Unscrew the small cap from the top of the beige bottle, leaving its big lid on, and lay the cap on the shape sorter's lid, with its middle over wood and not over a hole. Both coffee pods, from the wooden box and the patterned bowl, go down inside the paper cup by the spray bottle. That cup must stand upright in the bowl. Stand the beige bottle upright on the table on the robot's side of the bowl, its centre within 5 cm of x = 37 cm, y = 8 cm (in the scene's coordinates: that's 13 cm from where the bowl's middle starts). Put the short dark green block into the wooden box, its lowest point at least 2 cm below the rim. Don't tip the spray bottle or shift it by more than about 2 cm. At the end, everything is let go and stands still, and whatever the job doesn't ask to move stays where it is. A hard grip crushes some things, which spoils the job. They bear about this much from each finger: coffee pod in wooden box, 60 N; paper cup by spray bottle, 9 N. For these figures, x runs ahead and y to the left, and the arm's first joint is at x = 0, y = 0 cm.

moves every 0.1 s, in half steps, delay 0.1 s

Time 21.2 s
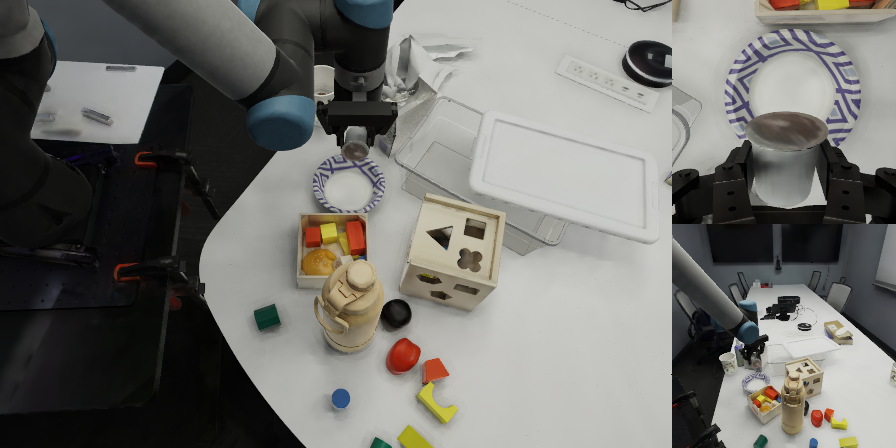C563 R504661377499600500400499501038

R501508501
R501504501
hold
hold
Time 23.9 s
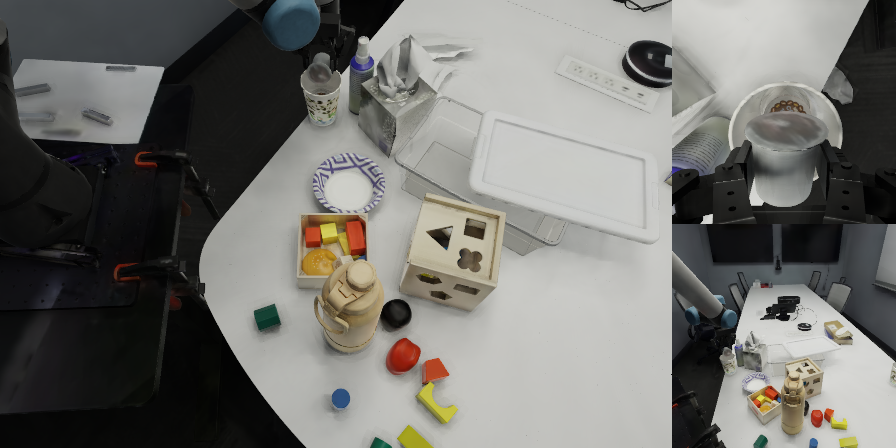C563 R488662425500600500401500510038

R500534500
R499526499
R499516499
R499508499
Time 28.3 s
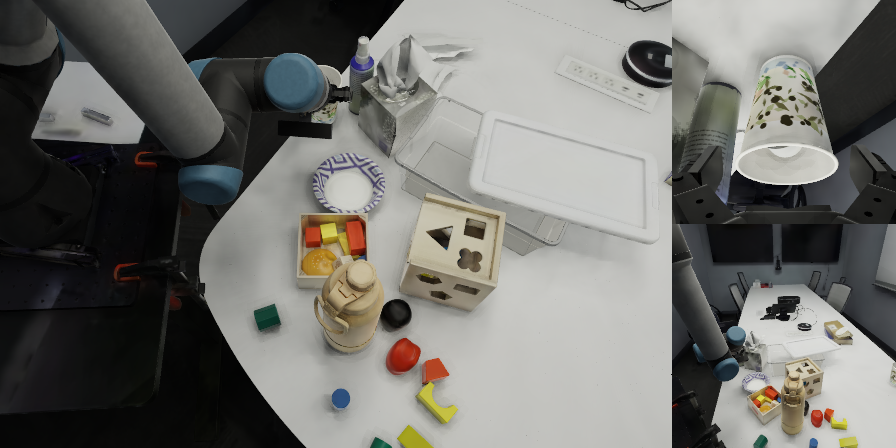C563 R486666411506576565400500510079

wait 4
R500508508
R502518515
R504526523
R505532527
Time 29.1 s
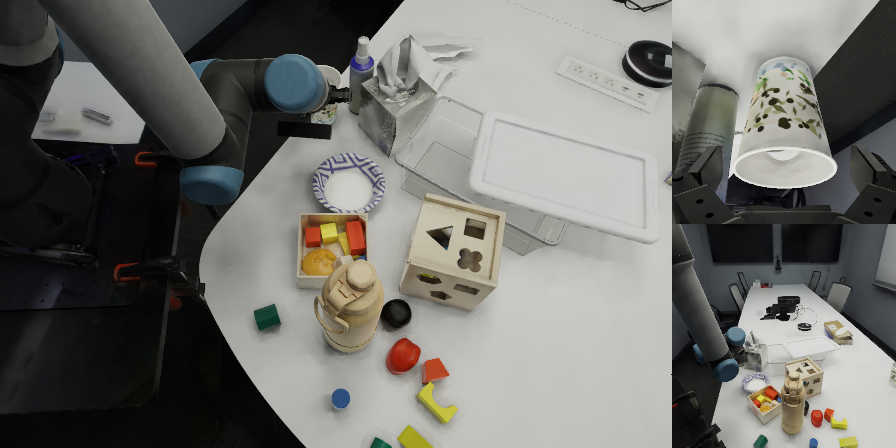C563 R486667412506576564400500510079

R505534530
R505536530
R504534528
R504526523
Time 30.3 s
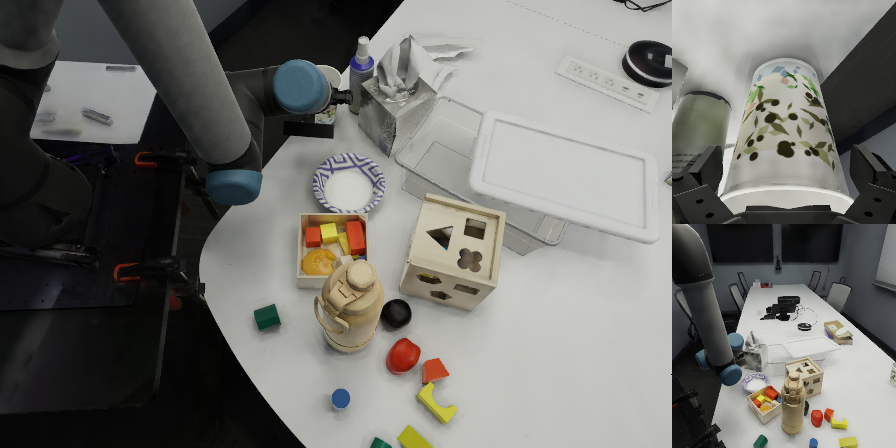C563 R487677420506576564400500510079

R503514511
R503512511
R502512510
R502510510
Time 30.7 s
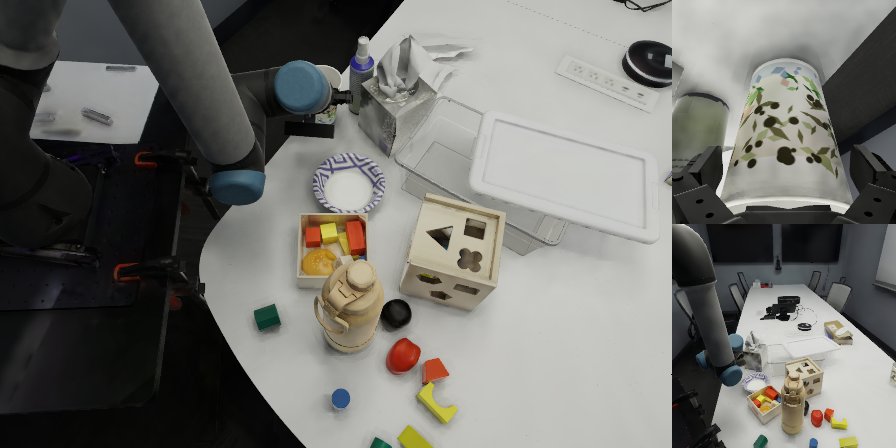C563 R487679421506576564400500510079

R502508507
R502508507
R502508507
R502506507
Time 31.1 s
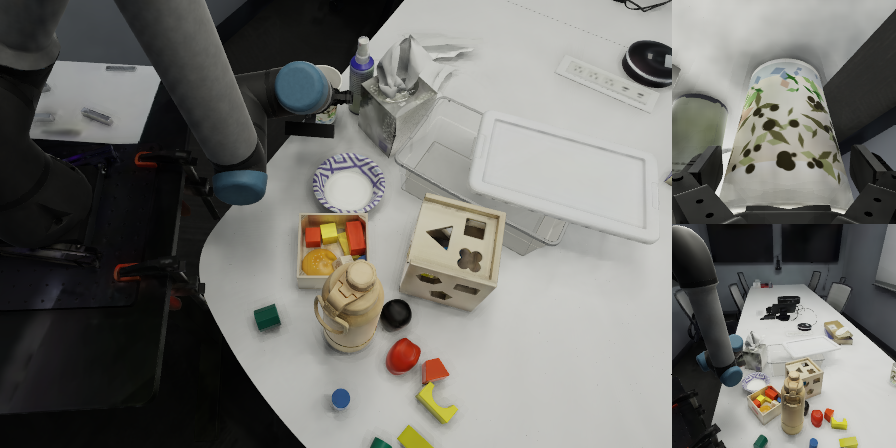C563 R487680422506576564400500510079

R502506507
R503506506
R503506506
R503506506
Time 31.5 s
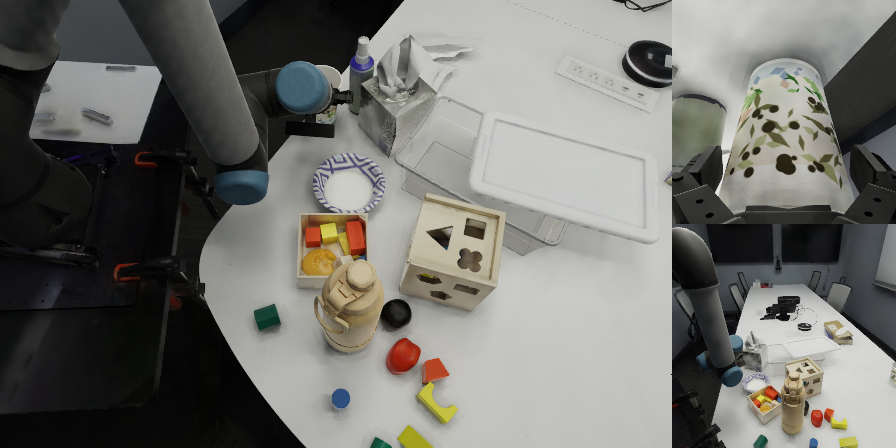C563 R487681423506576564400500510079

R503506506
R502506507
R500506506
R502506504
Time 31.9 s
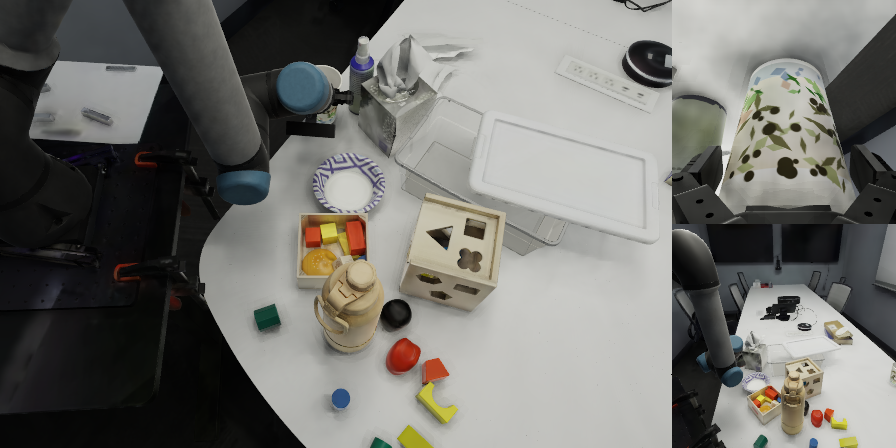C563 R488681423506576564400500510079

R500504503
hold
hold
hold
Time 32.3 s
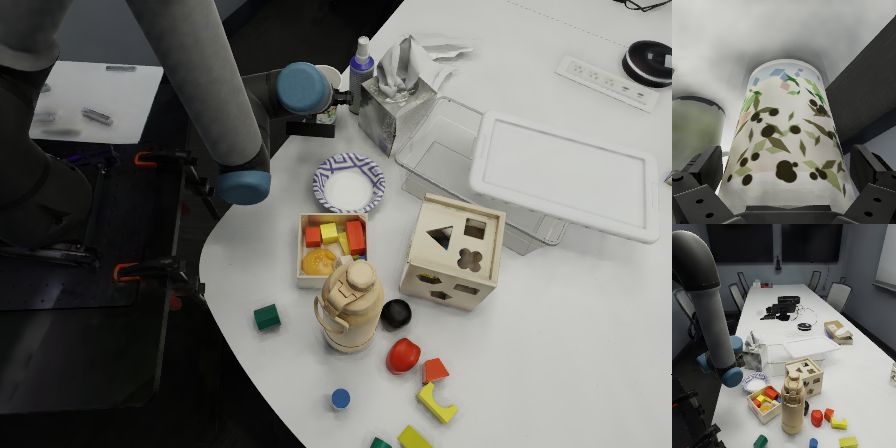C563 R487682424506576564400500510079

hold
R504468501
R504410501
R501382501
R500394500
R497422500
R496454499
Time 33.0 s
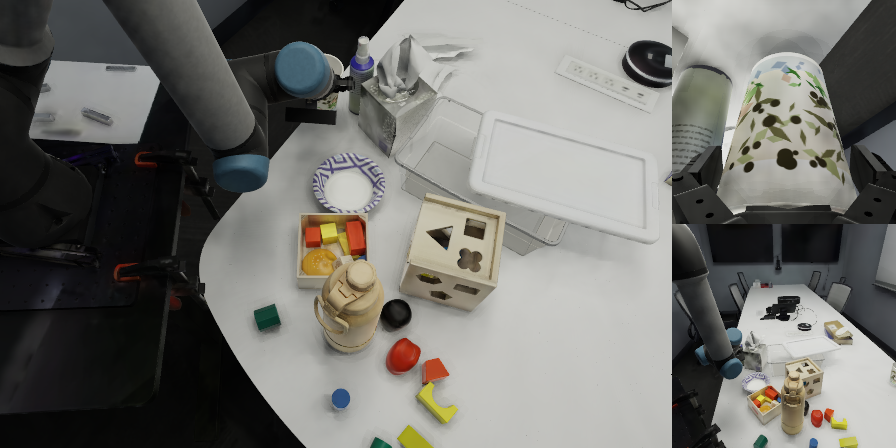C563 R488671424506576564400500510079

R497476500
R497486500
R499492499
R499494499
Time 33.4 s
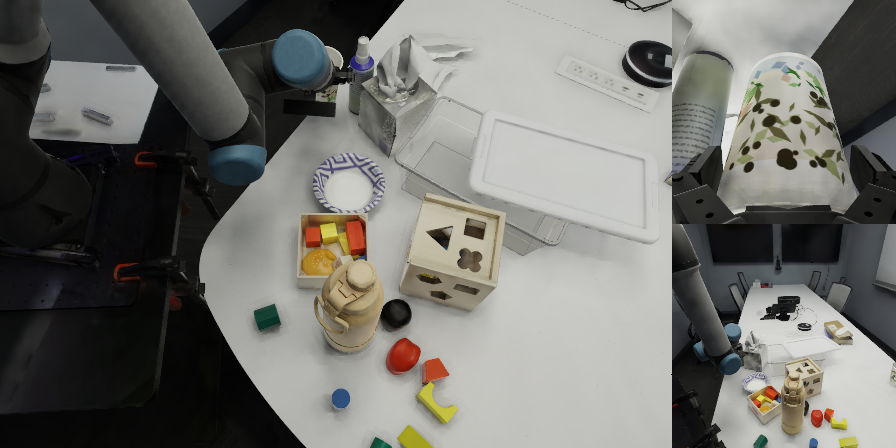C563 R488667424506576564400500510079

hold
hold
hold
hold
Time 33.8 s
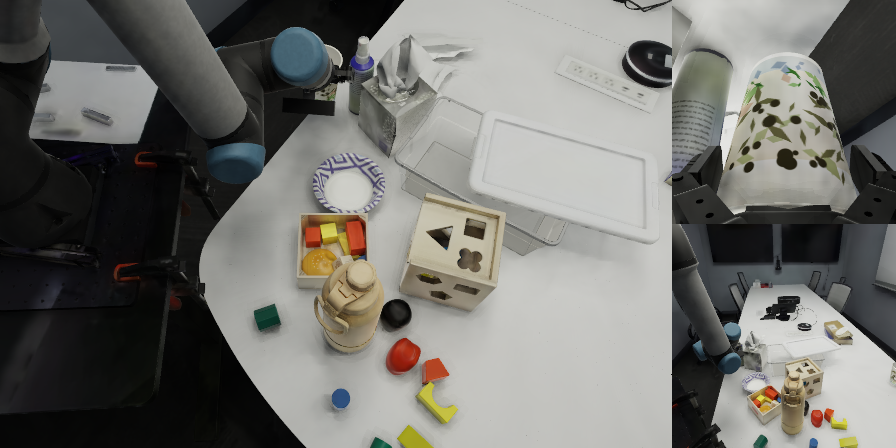C563 R488667424506576564400500510079

hold
R512504478499502501500
R540506422497506500500
R570508346497508500500
R589508269497512500500
R575506299497510500500
R567502270500512500500
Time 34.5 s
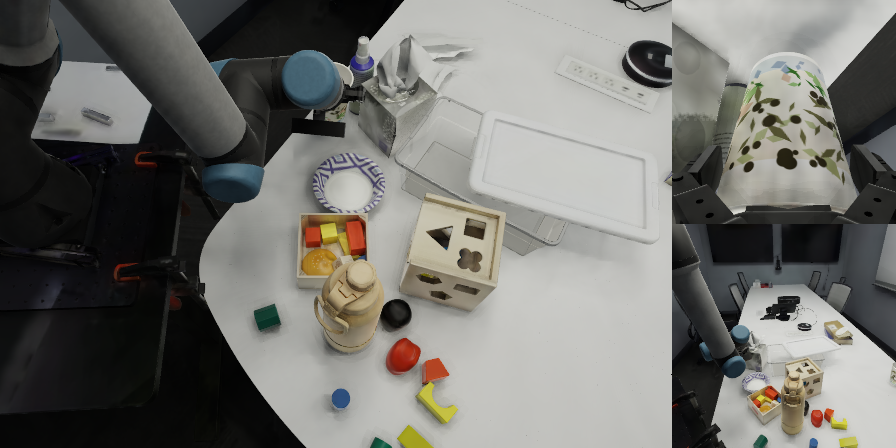C563 R494668409508577563401500513079

R551498275501512499500
R538496301503510500500
R524496353503508500500
R514496409
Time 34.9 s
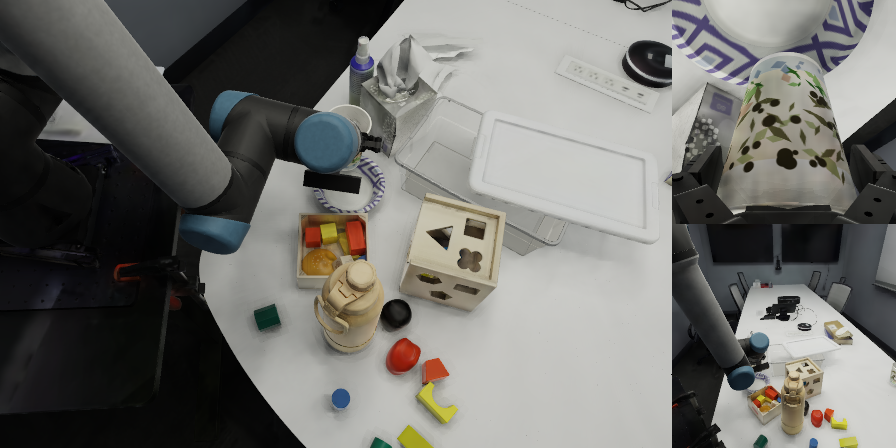C563 R501668383511577563402499517079

R508496450
R505498477
R504498490
R503498494
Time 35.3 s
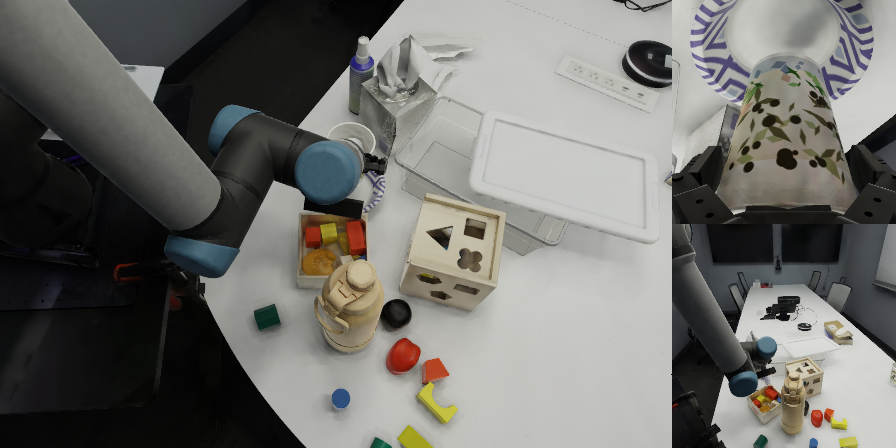C563 R502668374511577563402499519079

R503498497
hold
hold
hold
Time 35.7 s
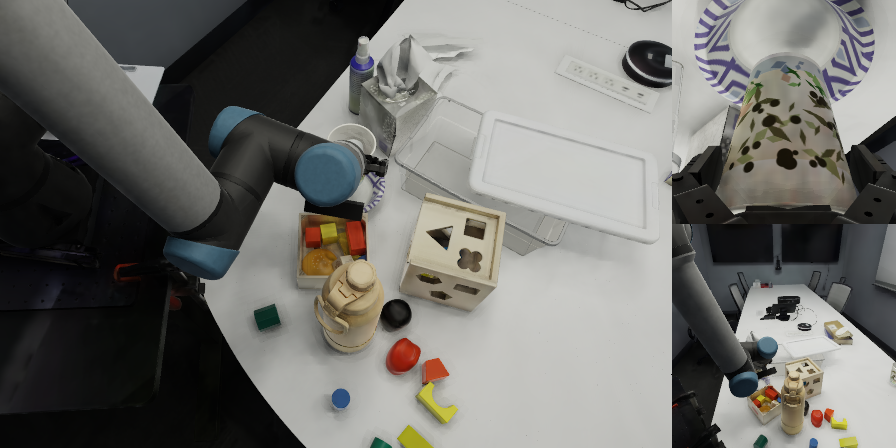C563 R502668374512577563402499519079

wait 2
R501526501
R501574501
R499600501
R499590501
R496566502
R496540502
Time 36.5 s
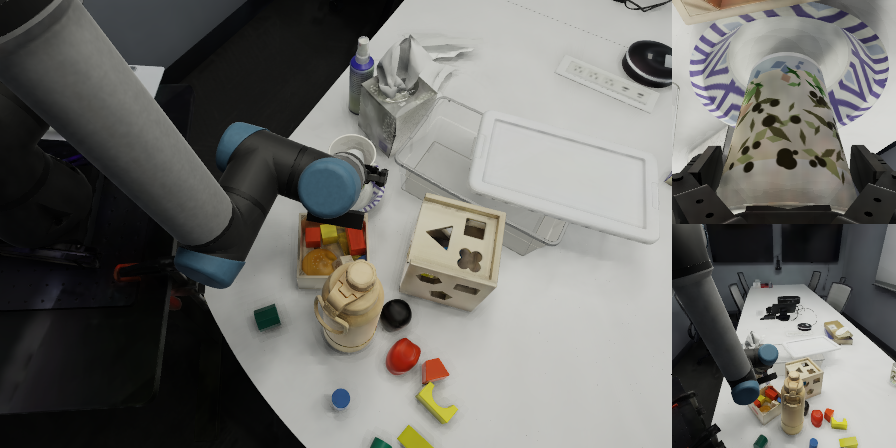C563 R503676373512577563402500519079

R496522502
R496512502
R497508500
R497504500
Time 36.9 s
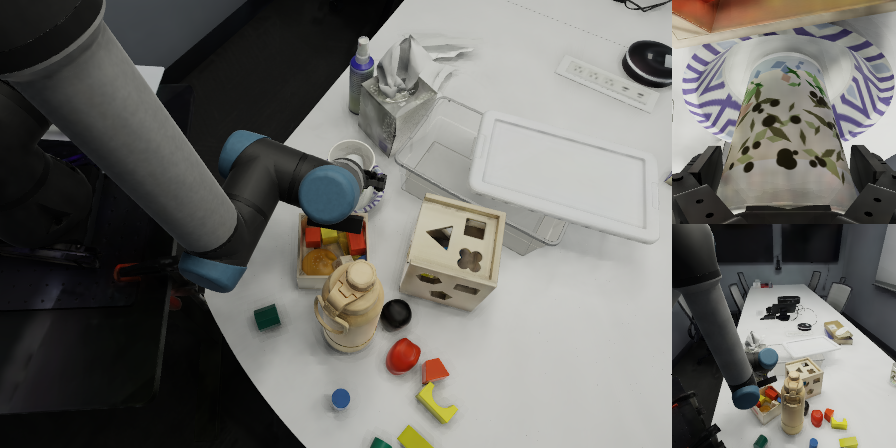C563 R503680374512577563402500519079

hold
hold
hold
R498490493492500500506
R497480486485500502506
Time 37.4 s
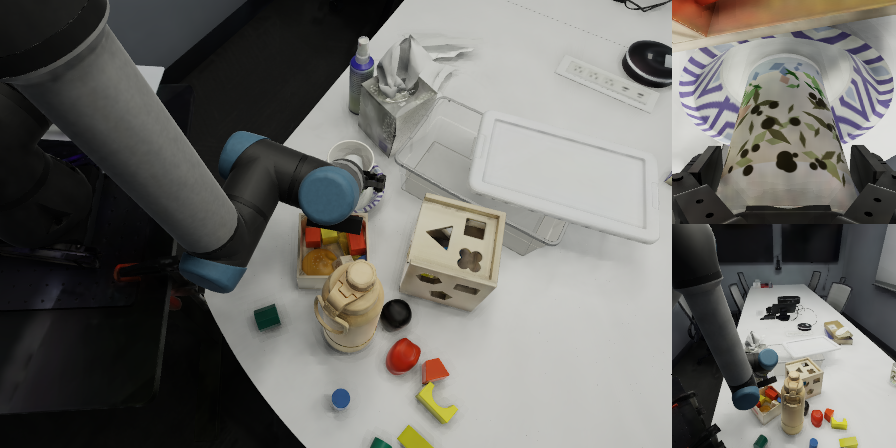C563 R502680374512577563402499519079

R496470480479500502506
R495464476475500504506
R496470480480500504500
R495468479477500504500
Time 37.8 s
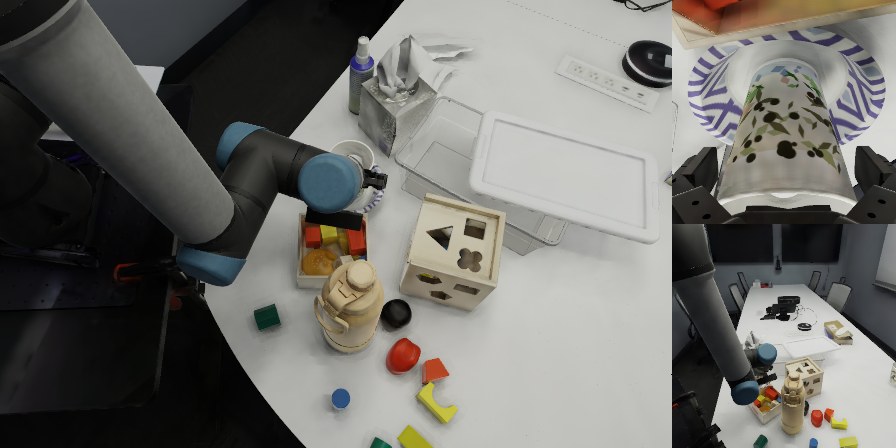C563 R502678372511581557402500519085

R495466479476500505500
R495462476473500505500
R495458473472500507500
R495466479477500504500
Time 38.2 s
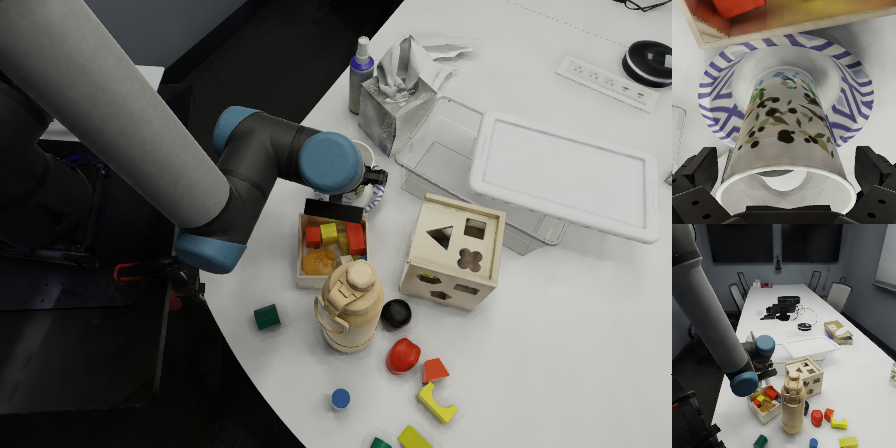C563 R501674369509586549402500519085

R496466477477500504500
R496464477477500504500
R496462475475500504500
R496458472472500504500
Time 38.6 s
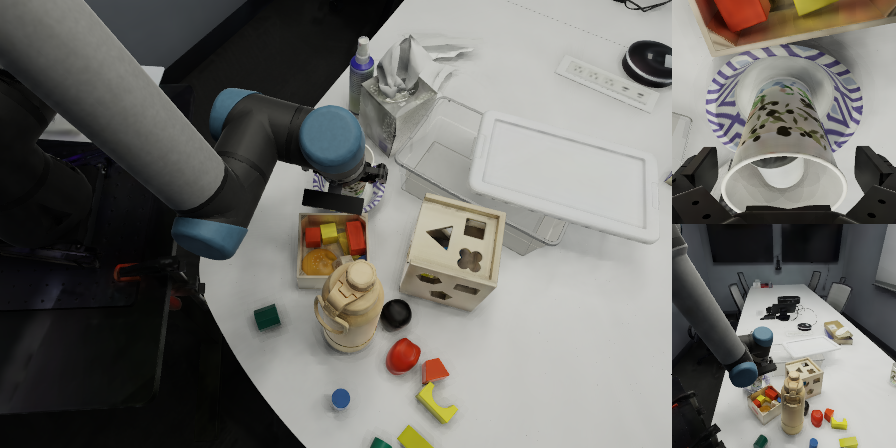C563 R501670366507591541402499519085

R498466479477500504500
R499474486485500502500
R500482492490500502500
R501488496
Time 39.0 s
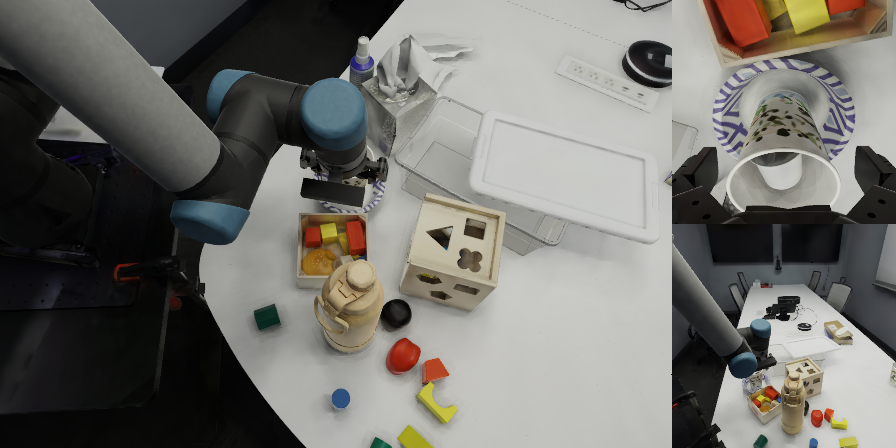C563 R500667363506595532402499519085

R501492499
R503494500
R503494500
R503496500
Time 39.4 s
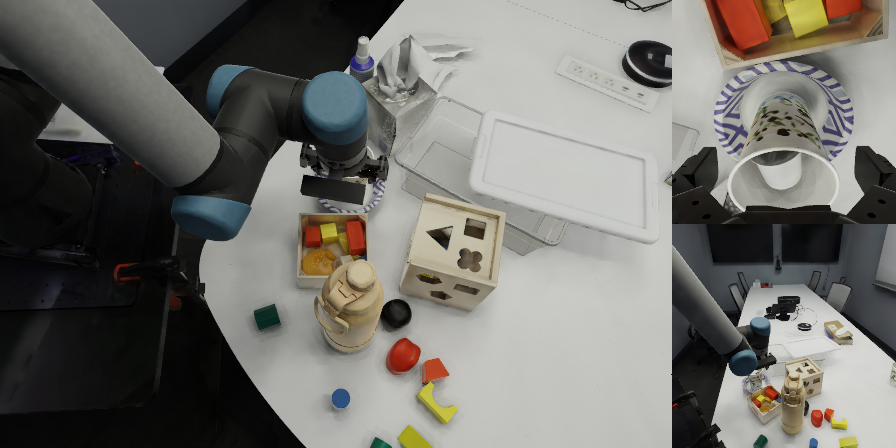C563 R500666363505595531402499519085

hold
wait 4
R505494486499498499500
R519472450493492496500
R537438395483484495500
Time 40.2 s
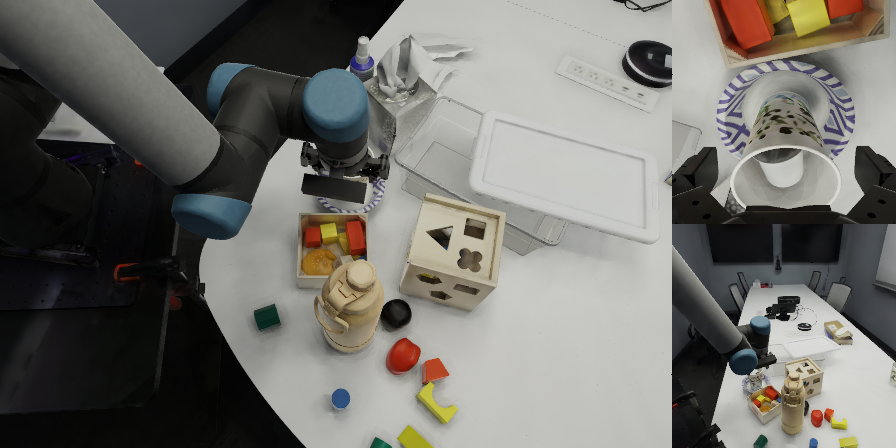C563 R501665363505595530402500519085

R551396334473476494500
R551354277464468494500
R539374312472472495500
R524348290469468498500
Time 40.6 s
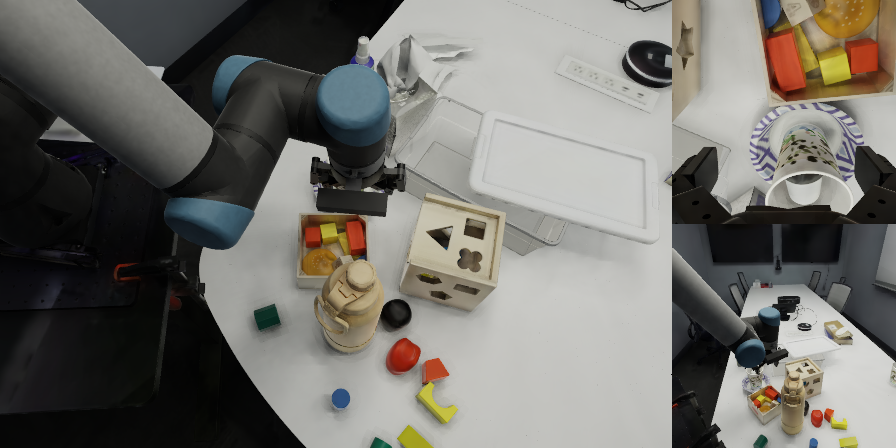C563 R506655346506597522401504510085

R502328281468466503500
R495360326475474504500
R478348324473472505500
R469356343476476508500
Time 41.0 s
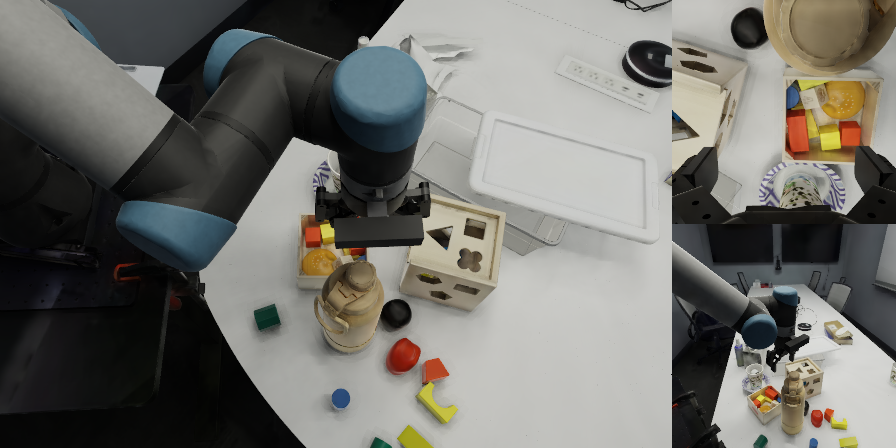C563 R508637322504599510400504496085

R467376371480480506500
R474410408486486506500
R481444444492490503500
R489470468496494502500
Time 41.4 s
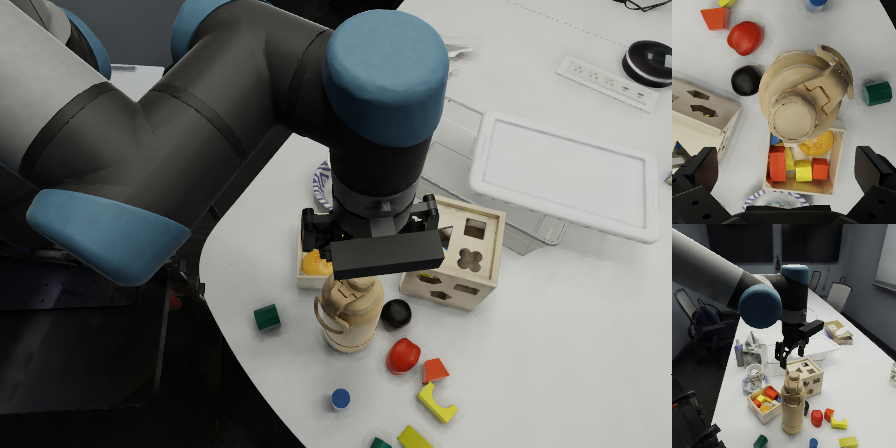C563 R505622306501600502401501487085

R494486483
R497494492
R497496494
hold
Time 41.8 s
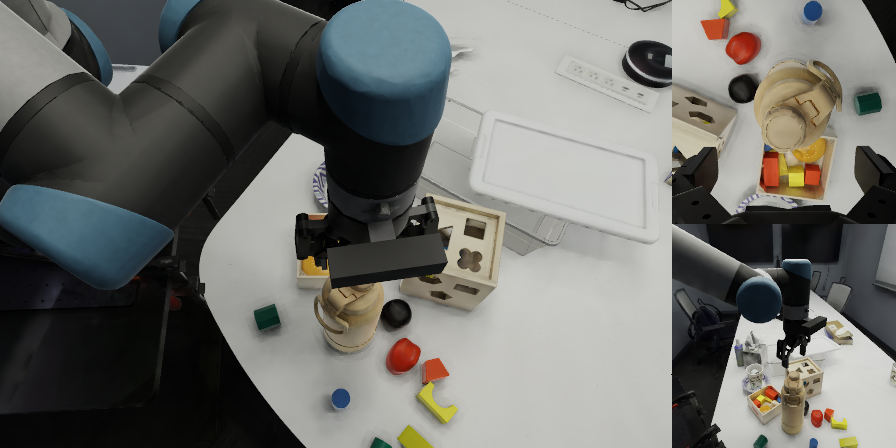C563 R504620303500600501401500485085

hold
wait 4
R503532503
R506586505
R503614508
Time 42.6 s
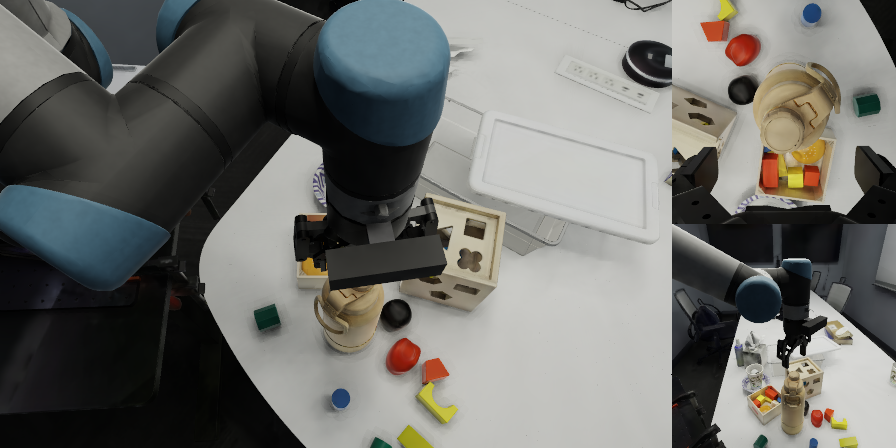C563 R504620303500600500401500485085

R503604508
R500576508
R499546507
R497526506
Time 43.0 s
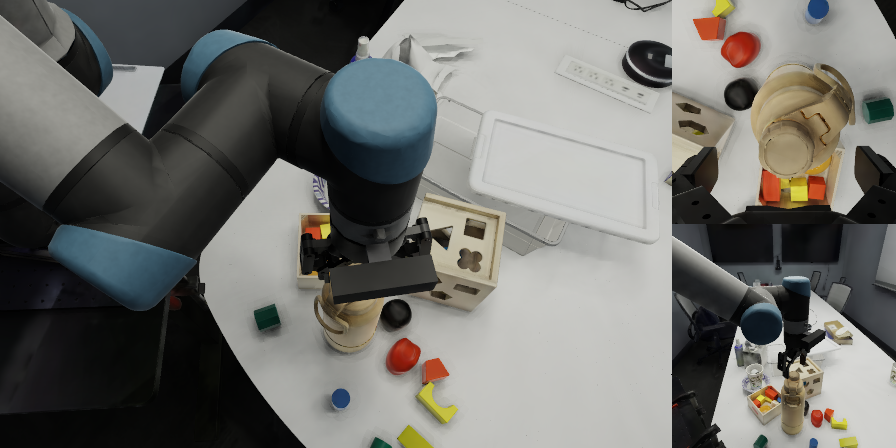C563 R504631303501600500401501485085

R499516504
R499512504
R499508504
R497506503
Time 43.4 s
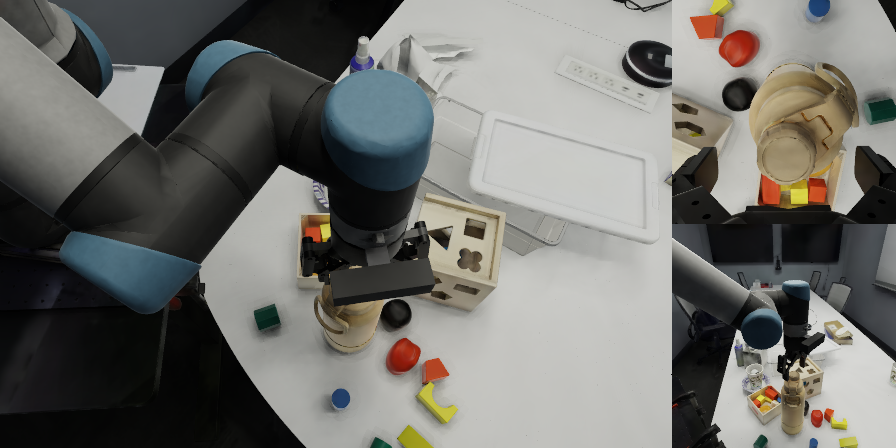C563 R504633304500600500401500485085

R499502501
hold
hold
hold
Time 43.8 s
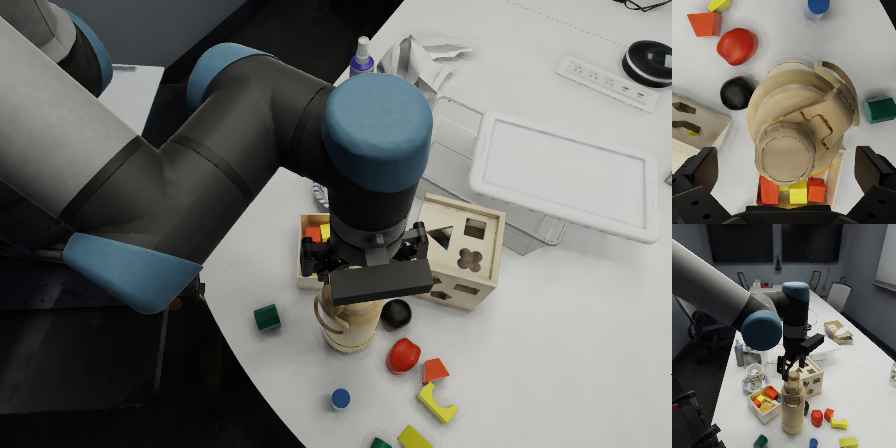C563 R504634304500600500401500485085

hold
R500498500500500500460
R500498500500500500460
R501498499500500500460
hold
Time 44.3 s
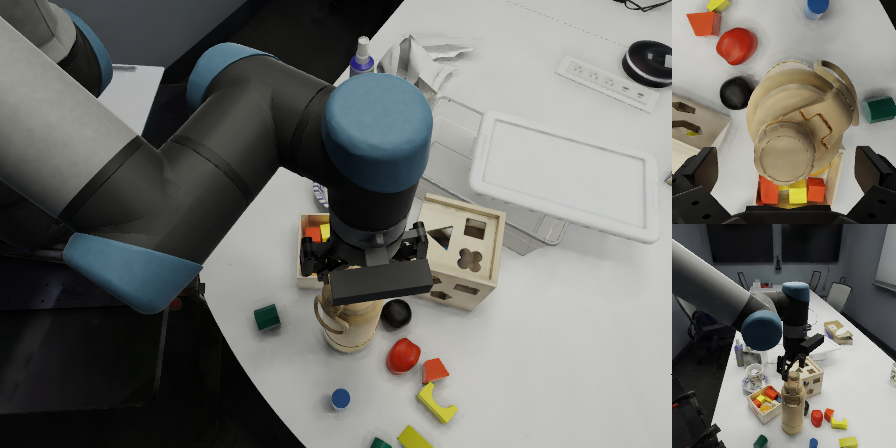C563 R504634304500600500401500485080

R501496499500500500460
R501498499500500500460
R501498499500500500460
R500498500500500500460
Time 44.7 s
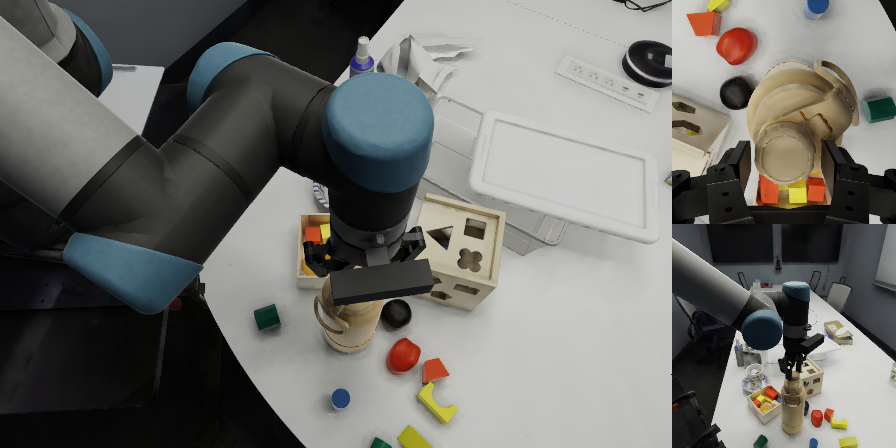C563 R504634304500600501401500485042

R500498500500500500461
R500500500500500500464
R500500500500500500464
R500500500500500500464
